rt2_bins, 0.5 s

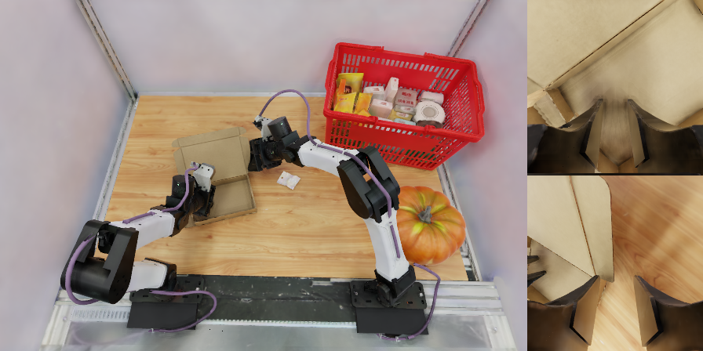R 395 72 48, 31 66 -68, 55 -71 -44, 44. L 276 225 20, 68 -25 -69, -34 -94 1, 31. Camera -164 17 952, 50 3 -87, 3 -100 -2

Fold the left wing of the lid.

0 120 134 135 122 125 121 130 128 128 128 128 128 128 172
